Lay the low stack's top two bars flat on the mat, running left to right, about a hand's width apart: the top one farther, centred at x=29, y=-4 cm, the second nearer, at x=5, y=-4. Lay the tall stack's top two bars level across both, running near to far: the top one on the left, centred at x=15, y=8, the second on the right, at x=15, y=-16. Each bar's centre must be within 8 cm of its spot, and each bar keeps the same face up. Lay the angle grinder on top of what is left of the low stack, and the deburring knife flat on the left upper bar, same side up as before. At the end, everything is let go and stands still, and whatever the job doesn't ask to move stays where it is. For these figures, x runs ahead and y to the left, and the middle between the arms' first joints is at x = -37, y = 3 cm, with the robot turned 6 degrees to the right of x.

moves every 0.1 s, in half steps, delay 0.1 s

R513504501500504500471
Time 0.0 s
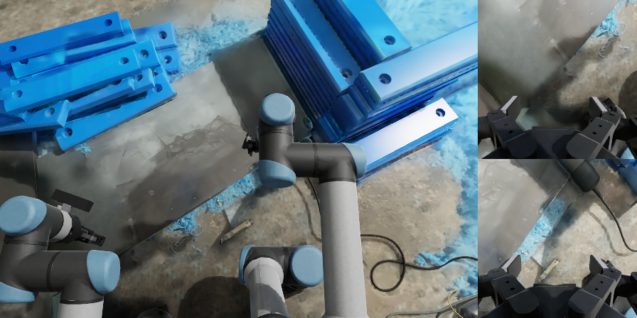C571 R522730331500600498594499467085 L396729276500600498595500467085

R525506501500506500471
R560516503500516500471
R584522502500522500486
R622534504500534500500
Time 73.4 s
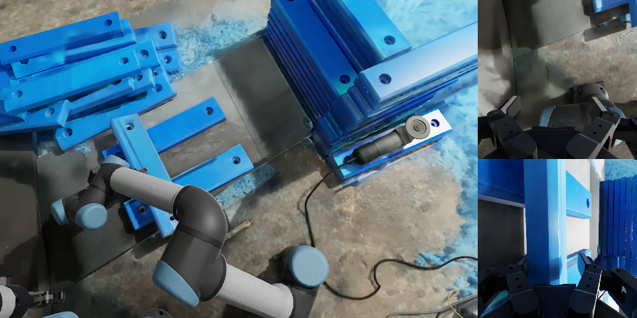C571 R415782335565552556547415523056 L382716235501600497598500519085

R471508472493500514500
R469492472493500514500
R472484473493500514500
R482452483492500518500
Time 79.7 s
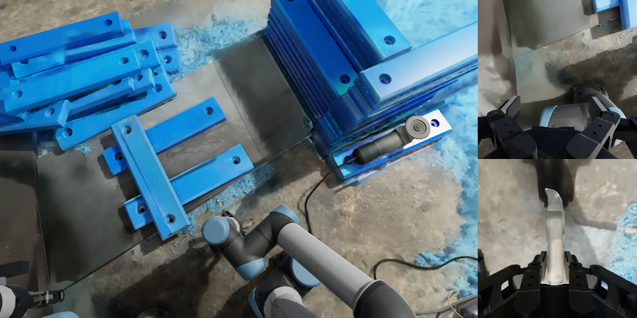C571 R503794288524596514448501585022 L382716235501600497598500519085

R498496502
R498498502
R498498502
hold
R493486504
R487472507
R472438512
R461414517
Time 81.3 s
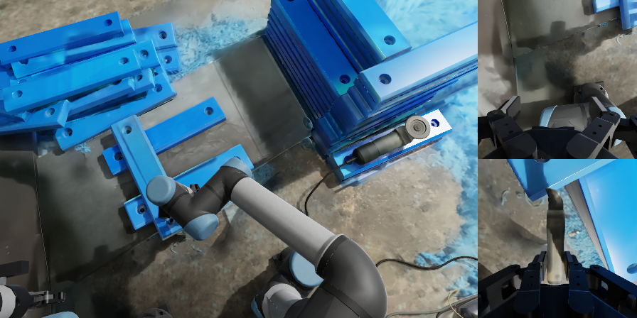C571 R470769302527596500501500600022 L382716235501600497598500519085

R389502543500582500490
R389502545500582498490
R389502545500580498490
R391504544498580500490
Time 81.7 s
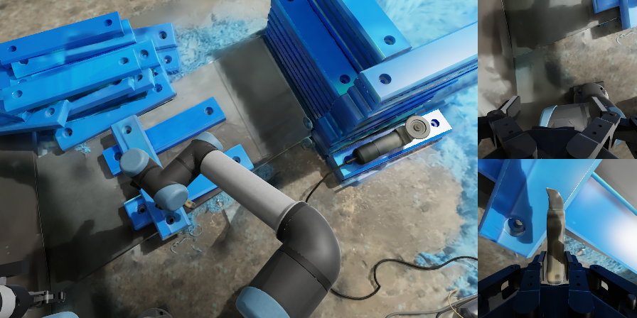C571 R452769309524596488546500589022 L382716235501600497598500519085

R404510539498570500490
R417514534498562500490
R444532523500542498490
R461546517500530500490
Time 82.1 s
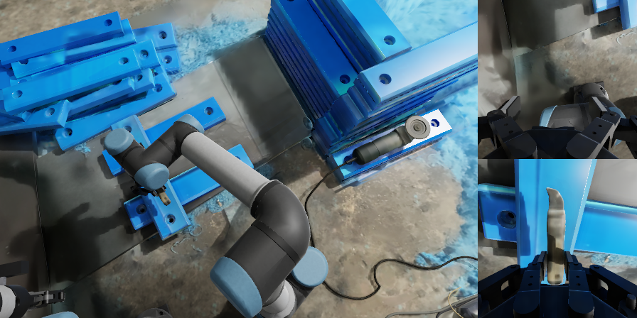C571 R432770317515596477582501557022 L382716235501600497598500519085

R481552508500514500490
R491546504500508500490
R500540500
R500538500
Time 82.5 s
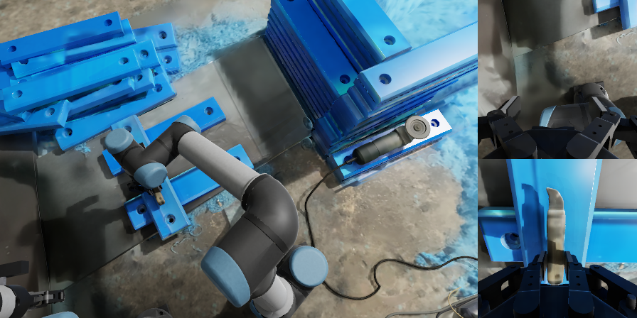C571 R428778319513596476588500548022 L382716235501600497598500519085

R502524498
R502514498
R502506498
R502506498
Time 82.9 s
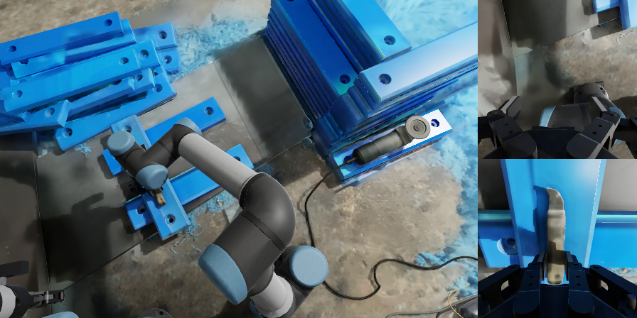C571 R428781319513596476588500548022 L382716235501600497598500519085

R502504498
R502504498
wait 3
R500502500498500500534
R500502500498500500534
R500486500500500500534
R500470500500500500527
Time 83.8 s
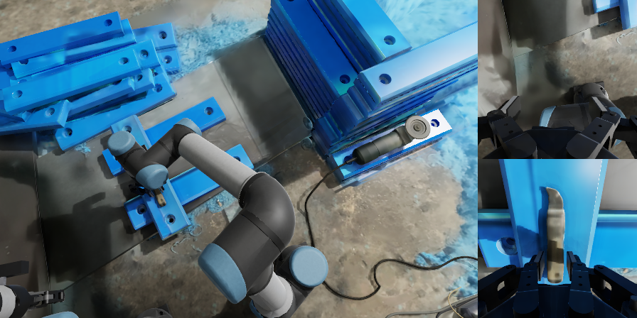C571 R428782319513596475588501548035 L382716235501600497598500519085

R502442502500500500514
R503424503
R525416519502500502500
R546420533505500503500
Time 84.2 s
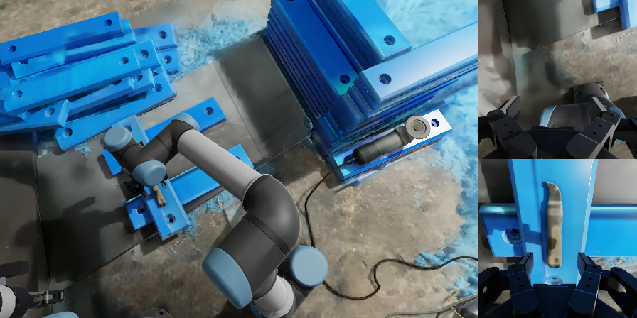C571 R429772319514596475588500548056 L382716235501600497598500519085

R586426555507502505500
R609432568507502505500
R630436578509502504500
R632436578509502504500
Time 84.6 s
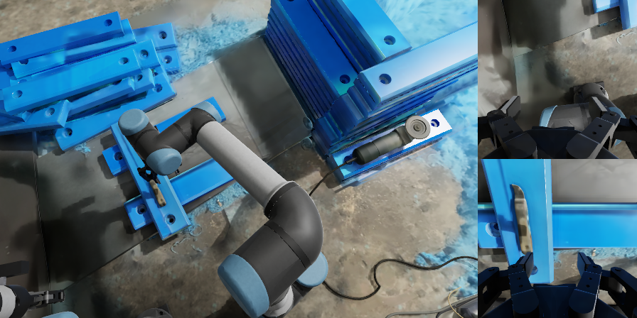C571 R442762326512597478588500547056 L382716235501600497598500519085

R634436577509502504500
R634436577507502505500
R634436579509502504500
R634436577509502504500
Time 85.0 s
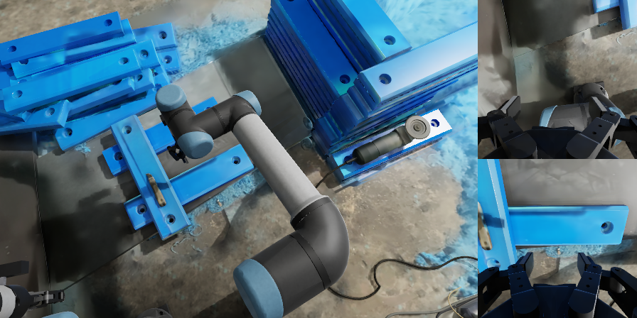C571 R469749343509598483589500546056 L382716235501600497598500519085

R634438577509502504500
R633438575507502505500
R634436577509502504500
R634434577509502504500
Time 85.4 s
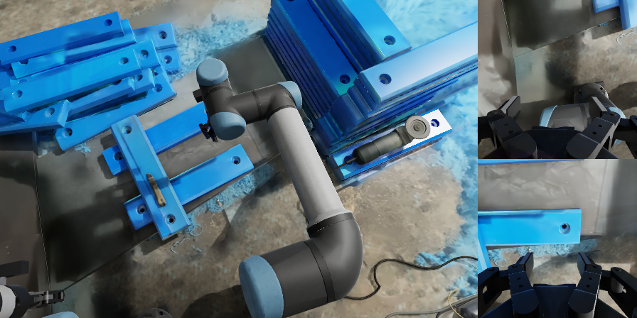C571 R493739357506599488589500545056 L382716235501600497598500519085

R634432577509502504500
R634432577509502504500
R636438577509502504500
R638444576509502504500
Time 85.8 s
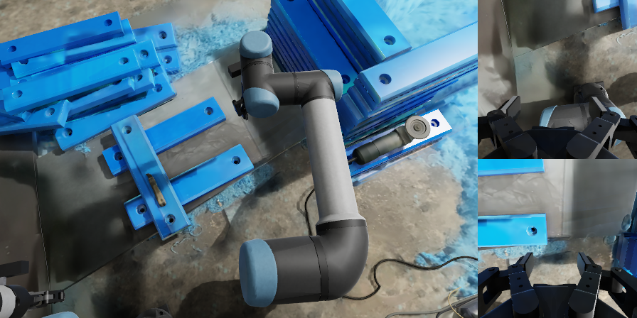C571 R517728371503600493590500544056 L382716235501600497598500519085

R640458576507502505500
R644468577507500505500
R647488574505500503500
R649498572504500501500
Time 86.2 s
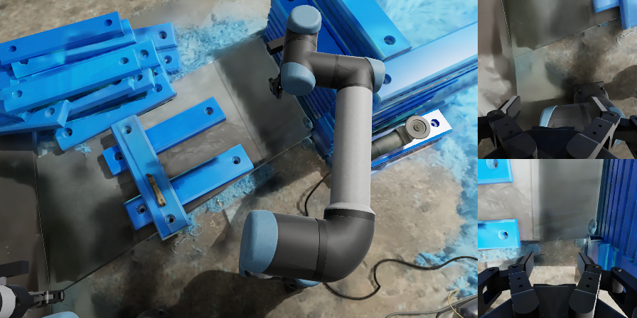C571 R543721385501600497590501543056 L382716235501600497598500519085

R648516568
R646524566504500501500
R629532556
R615534547
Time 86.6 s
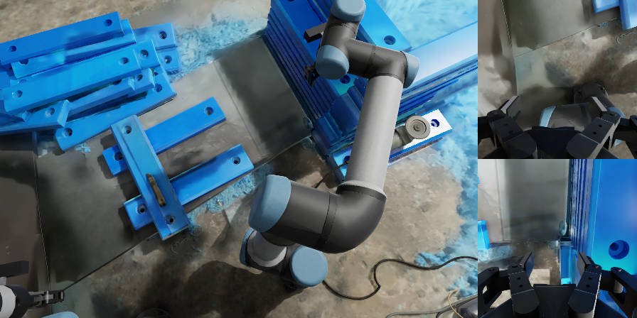C571 R569725397500600499590501543056 L382716235501600497598500519085

R579526532
R554516523
R523504511
R513500505
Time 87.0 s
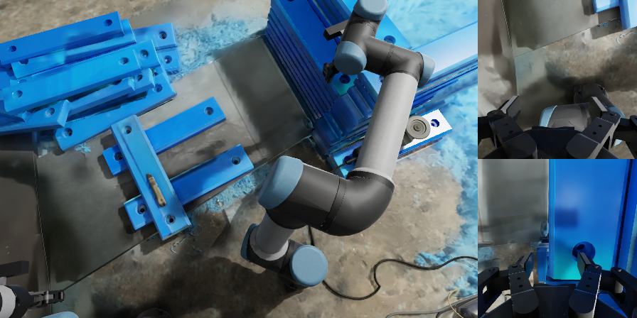C571 R582729402500600499590501543056 L382716235501600497598500519085

R504496501
R504496501
R504496501
hold
hold
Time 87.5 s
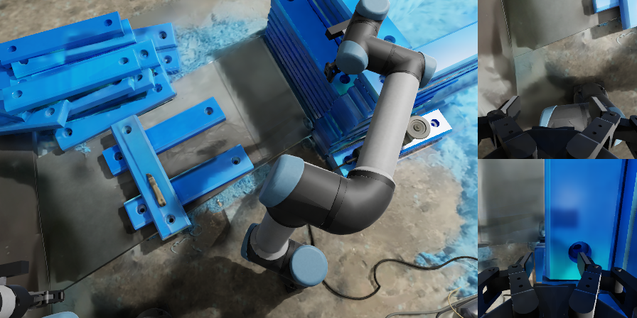C571 R583729403500600500590500543056 L382716235501600497598500519085

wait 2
R502510500
R502524500
R504538499
R502542498500502500500
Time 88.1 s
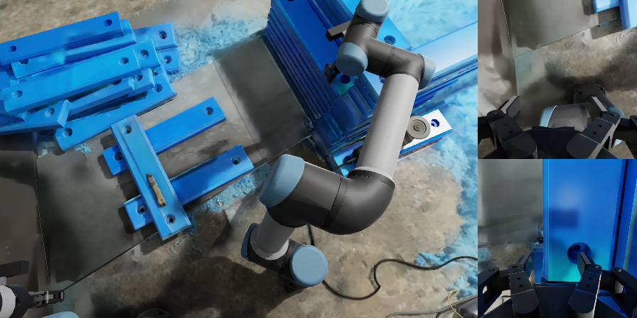C571 R584732403500600500590500543056 L382716235501600497598500519085

R502542498
R500538498
R500528498
R500524498
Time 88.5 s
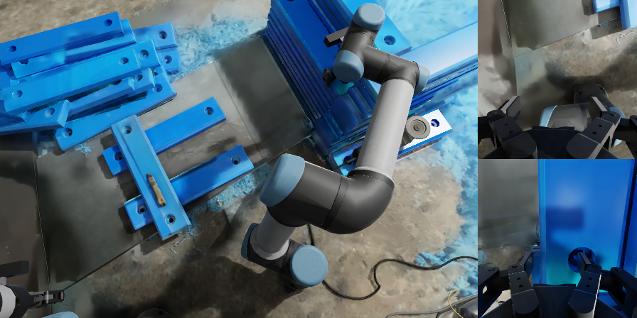C571 R584738403500600500591500542056 L382716235501600497598500519085

R500514498
R500510498
R498506498
R500506498
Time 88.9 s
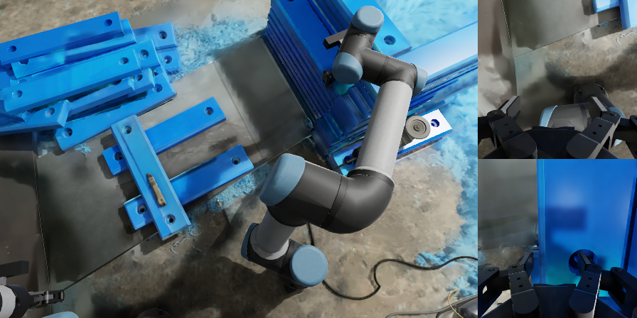C571 R584740403500600500591500542056 L382716235501600497598500519085

R500506498
R500504498
hold
hold
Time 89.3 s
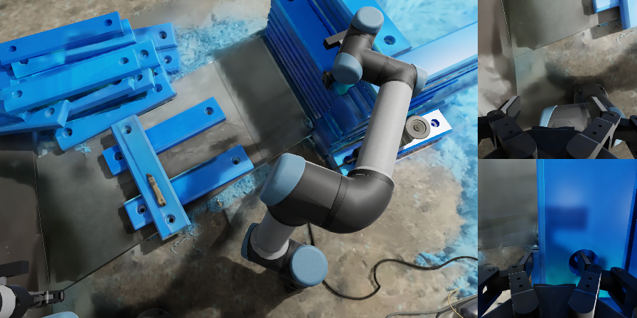C571 R584740403500600500591500542056 L382716235501600497598500519085

R498500500500500500460
R498498500500500500460
R498496500500500500460
R500492500500500500460
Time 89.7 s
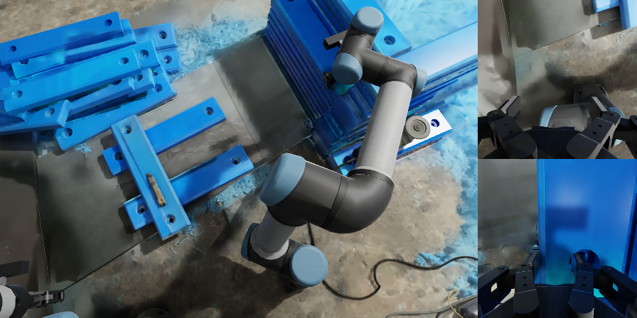C571 R584740403500600500591500542039 L382716235501600497598500519085

R496488499500500500463
R491482498500502500463
R472484494500508500463
R457484489500512500490
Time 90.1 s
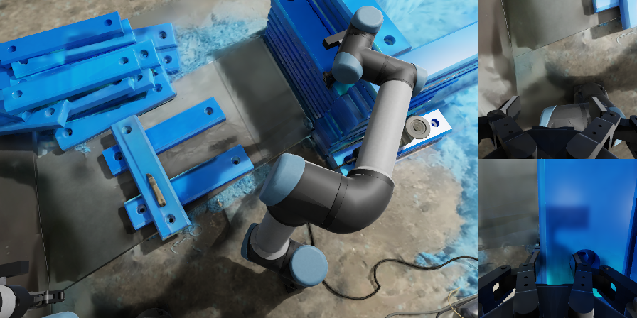C571 R583740402499600499591501541037 L382716235501600497598500519085

R443486484502514500490
R441488482502516500490
R443488484502514498490
R448488487502514498490
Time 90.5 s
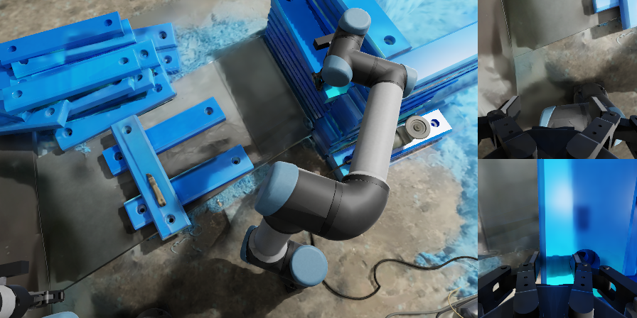C571 R574739400499600499595502533037 L382716235501600497598500519085

R469494490502508498490
R484502493
R496500499
R498494498
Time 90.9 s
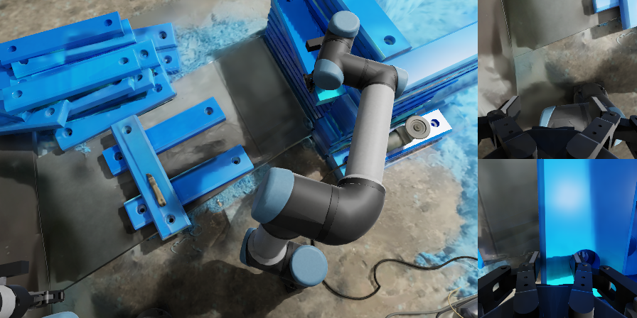C571 R568740398499600499596501528038 L382716235501600497598500519085

R498494498
R498494498
R498494500
R498494498
R500494500
R500494500
R500496500
R500496500
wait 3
R500498502502500500519
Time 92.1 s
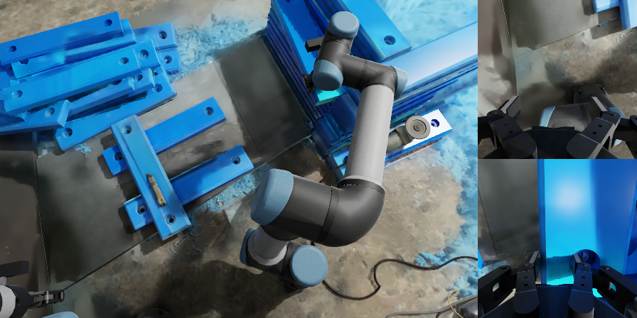C571 R568740398500600499596500528038 L382716235501600497598500519085

R500498502502500500519
R500484500500500500519
R500474500500500500514
R497456503
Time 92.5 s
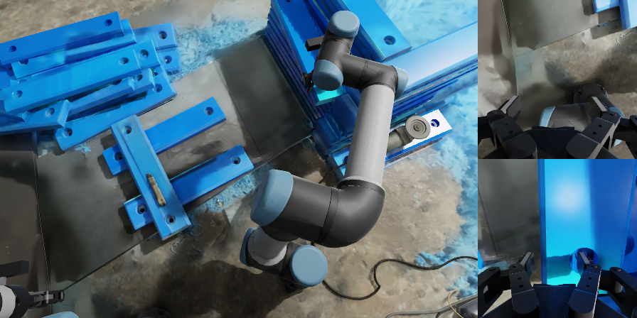C571 R568738398500600500596500528055 L382716235501600497598500519085

R493446506501498496500
R479460515507496484500
R469482525510492473500
R446500543517490455500
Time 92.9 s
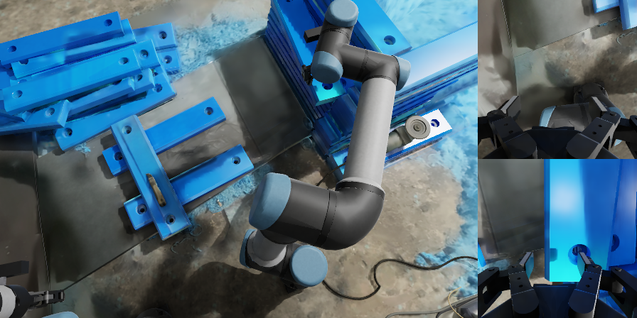C571 R567729400504600501596496529056 L382716235501600497598500519085

R434502553521486444500
R424510564525486435500
R427516569526484433500
R440526571528488430500
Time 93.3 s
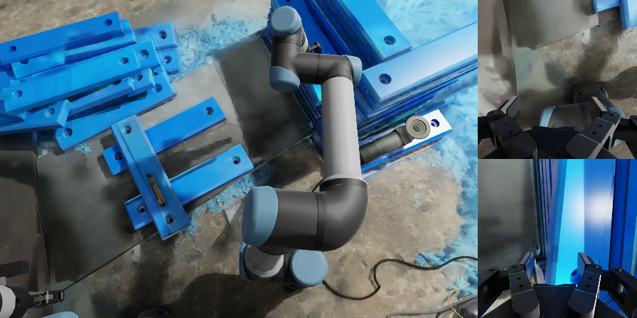C571 R556727409535592517586461534056 L382716235501600497598500519085

R450534570527490428500
R468542568528494432500
R478546566527496435500
R494550557524498443500
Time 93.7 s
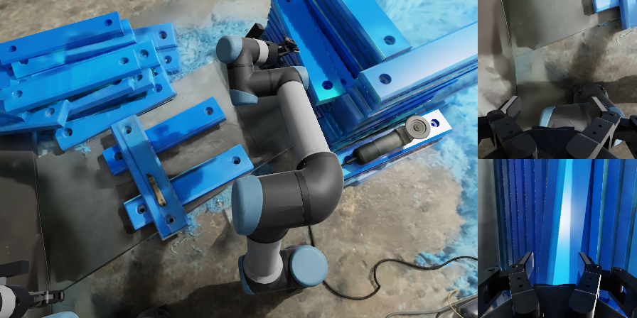C571 R546730424572558538552418525056 L382716235501600497598500519085

R501550549520500451500
R505548542518500459500
R504546538515500464500
R505542534513500466500
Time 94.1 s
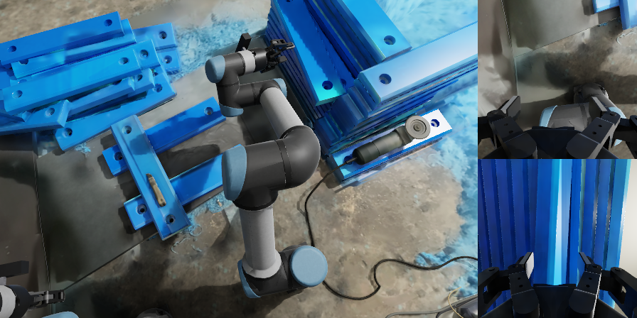C571 R545736433585526545524404511056 L382716235501600497598500519085

R505538532512500469500
R504534526509500476500
R502530520506500482500
R502524510502500491500
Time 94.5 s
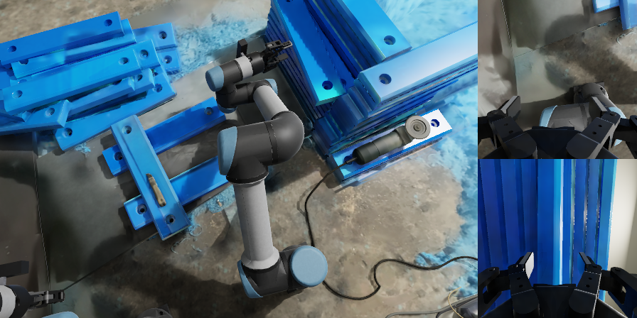C571 R546739438588507547506400502056 L382716235501600497598500519085

R503520505
R504516501
R502514502
R504514501
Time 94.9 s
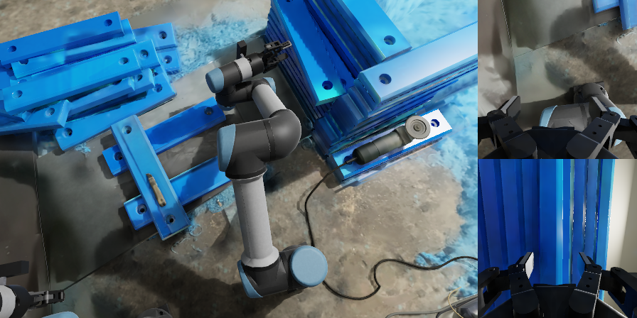C571 R546740439588504547504400501056 L382716235501600497598500519085

R504514501
R502510502
R500506500
R500504500
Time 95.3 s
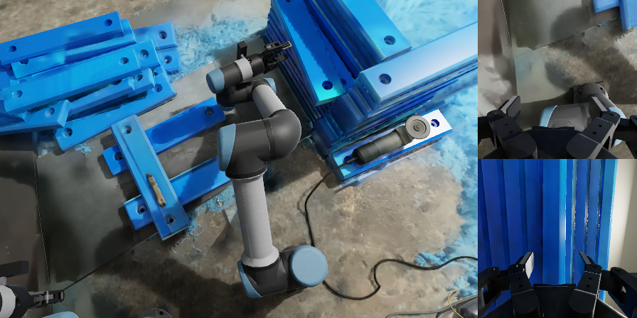C571 R546742439588504547504400501056 L382716235501600497598500519085

hold
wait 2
R511502506
R521502510
R535500519
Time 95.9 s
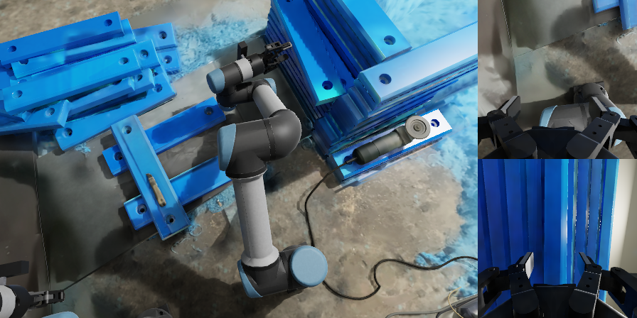C571 R547742439588504547504400502056 L382716235501600497598500519085

R542498524
R540498522
R530498516
R521498512
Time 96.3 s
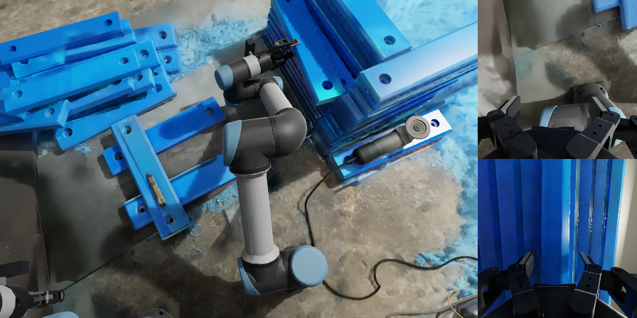C571 R553742443588504547504400502056 L382716235501600497598500519085

R519498510
R510498506
R505498503
hold
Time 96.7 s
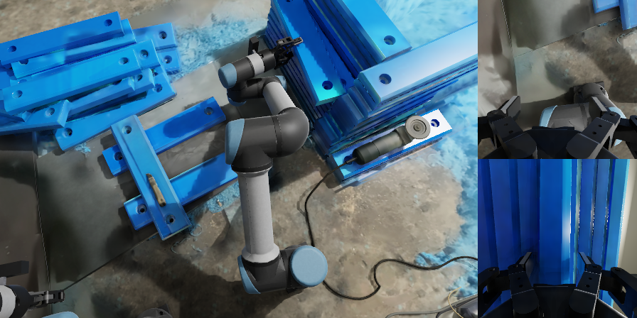C571 R557742444588504546504400502056 L382716235501600497598500519085

hold
R500496502500500498460
R500498500500500498460
R500496500500500500460
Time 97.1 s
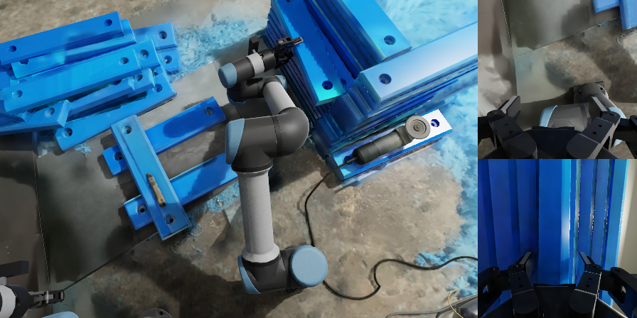C571 R557742445588504547503400502048 L382716235501600497598500519085

R500496500500500500460
R498482502498500502468
R498470502495498505468
R495440505493498514468
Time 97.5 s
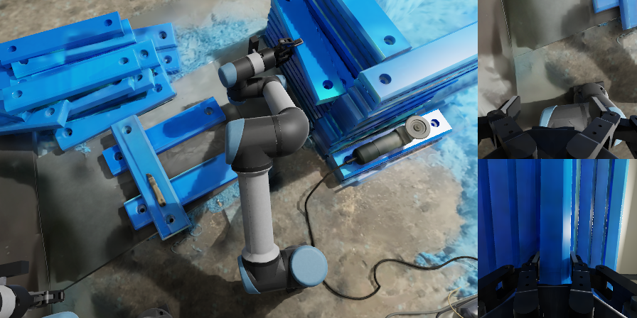C571 R556741445588505547504400503032 L382716235501600497598500519085

R493416506492496518490
R493416506494496518490
R494432501496496511490
R498458498
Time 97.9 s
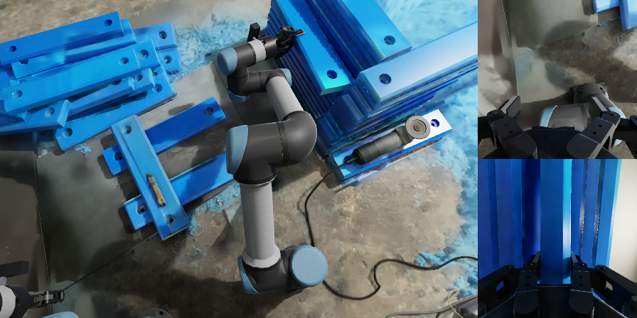C571 R555732447586517548514401510031 L382716235501600497598500519085

R501470496
R501478496
R501478496
R501484496
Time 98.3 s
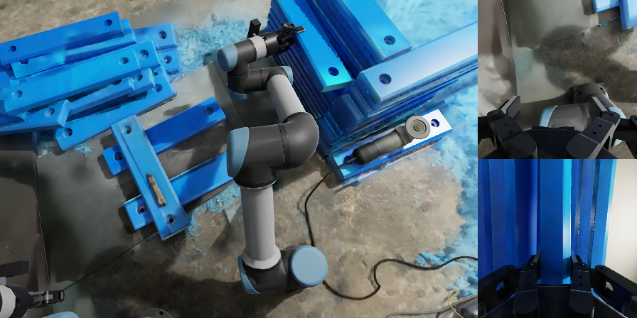C571 R555729447586518548515402510031 L382716235501600497598500519085

R502488498
R500492498
R500496500
hold
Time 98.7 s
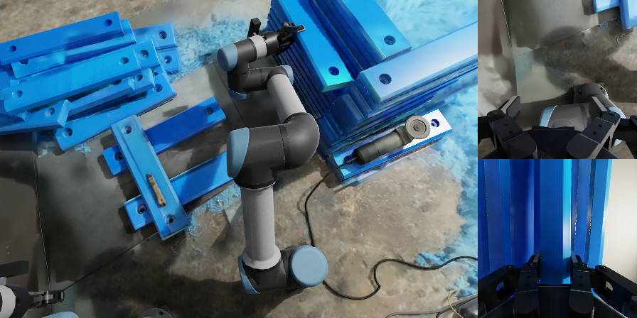C571 R555727446586518548515402510031 L382716235501600497598500519085

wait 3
R490498492501500504490
R478498484500500508490
R449500462496498517490
R425502447493496522490
R395502423492494530490
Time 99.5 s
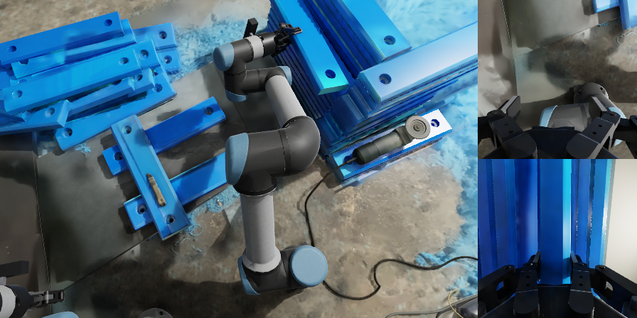C571 R550727442584524548522403511031 L382716235501600497598500519085

R380502412491494535490
R373510399491494535490
R375518396490494531490
R379530396493494524490
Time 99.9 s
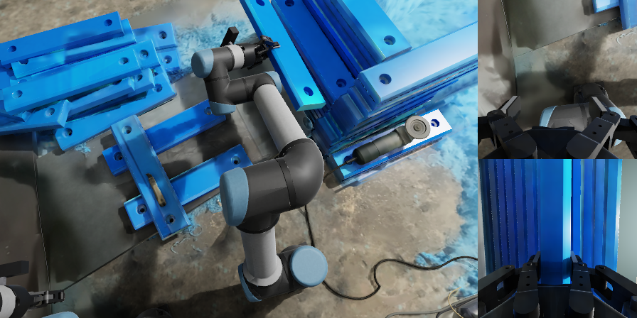C571 R529727426575544549541410517031 L382716235501600497598500519085

R383538395494494520490
R388550391497494513490
R394556390498494509490
R400564389498494502490
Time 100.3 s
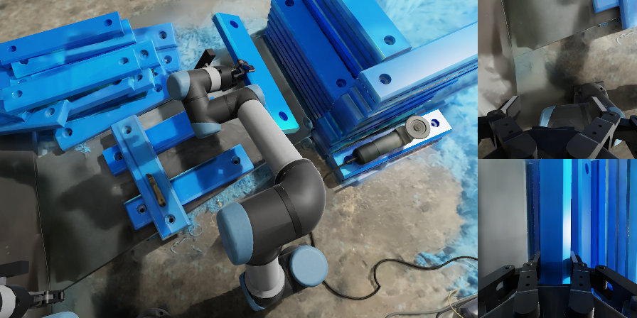C571 R508734407568553551551416521031 L382716235501600497598500519085

R404568390500494500490
R407576392499494496490
R409580393501494496490
R412590398501494494490
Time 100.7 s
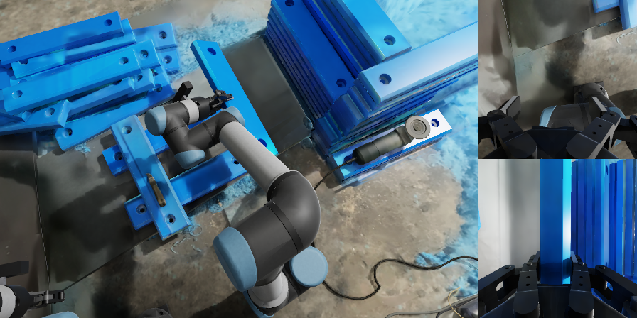C571 R490745387565554553550417522031 L382716235501600497598500519085

R413598402500496492490
R420610415500498490490
R428614426502498489490
R450604450502498491490
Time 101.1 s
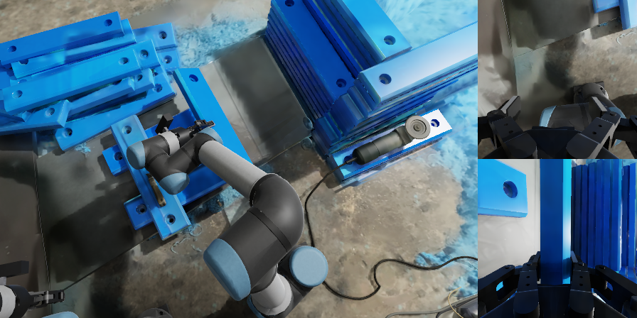C571 R476759372566551555547415523031 L382716235501600497598500519085

R468592464501498494490
R488568484
R496554491
R501532496
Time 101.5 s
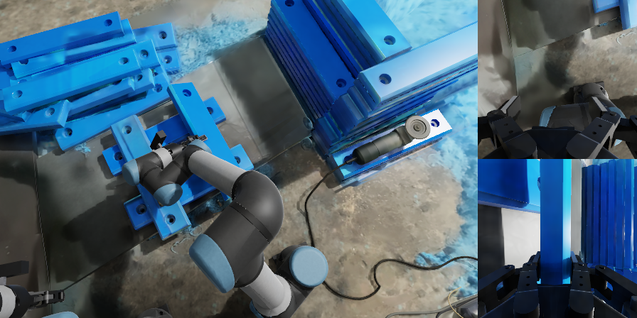C571 R468775365566549557545413521031 L382716235501600497598500519085

R503522495
R503512495
R503512495
R503512495
R503512495
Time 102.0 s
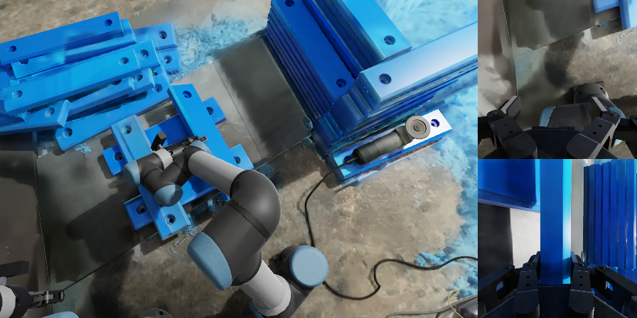C571 R468777365567549557545413521031 L382716235501600497598500519085

R502508498
R502504498
hold
hold
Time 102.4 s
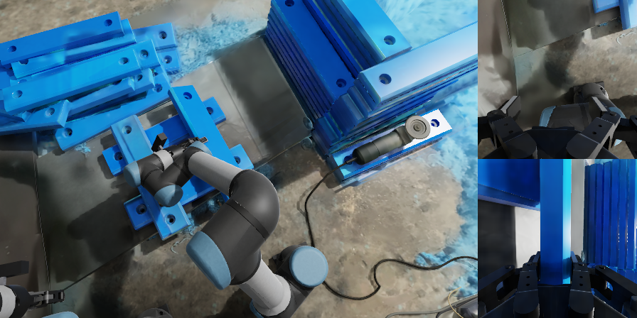C571 R469778365567548556544413522031 L382716235501600497598500519085

hold
R500500500500500500525
R500500500500500500525
R502510500498500502525
